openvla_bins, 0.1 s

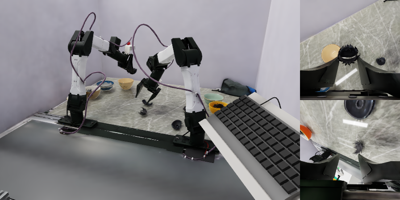R -38 -11 1287, -42 75 51, 86 51 -6, 69. L -132 -205 1533, 67 31 67, 61 28 -74, 61. Camera 592, 0 -92 -40

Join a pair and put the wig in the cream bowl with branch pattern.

126 131 127 124 132 115 205 125 125 136 122 116 129 159
